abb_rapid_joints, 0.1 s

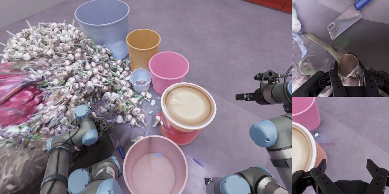R joints -72 -54 -111 -76 82 14, 375 -440 436, 50 0 -87, 2 -100 1, 87. L joints -63 -65 -145 -60 90 123, 292 381 99, 0 0 -100, -99 12 0, 43. Camera -84 38 1083, 57 3 -82, 4 -100 -1
T_ROB_R: MoveAbsJ [-72.4,-53.7,-111.3,-76.3,81.6,13.8], vmax, fine, tool0;
T_ROB_R: g_MoveTo 87.4;
T_ROB_L: MoveAbsJ [-63.4,-65.0,-144.7,-60.3,89.9,122.9], vmax, fine, tool0;
T_ROB_L: g_MoveTo 43.3;

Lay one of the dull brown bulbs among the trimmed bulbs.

T_ROB_L: MoveAbsJ [-80.3,-69.6,-142.2,-58.2,89.9,111.6], vmax, fine, tool0;
T_ROB_L: g_MoveTo 3.2;
